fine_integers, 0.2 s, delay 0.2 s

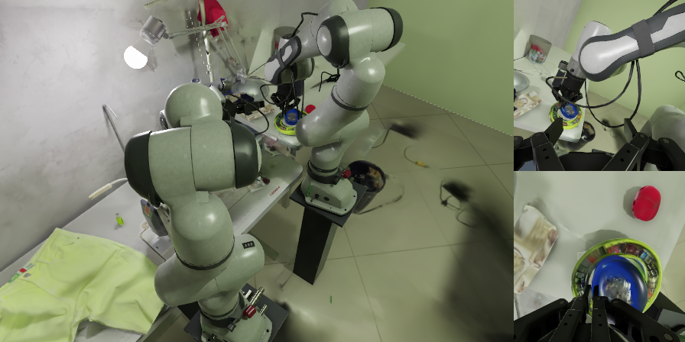R 295 -500 140, -1 0 -100, -96 -26 1, 7. L 265 -238 362, -25 -93 -25, -87 10 49, 88. Camera -279 510 1064, 39 -53 -75, -81 -58 0
29466,-50022,13982,24910,-19040,-156,744,26519,-23788,36204,14774,-11346,5445,8787

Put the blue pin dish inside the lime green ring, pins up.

29574,-49932,12791,24891,-19055,-127,5,26518,-23786,36199,14773,-11356,5446,8820
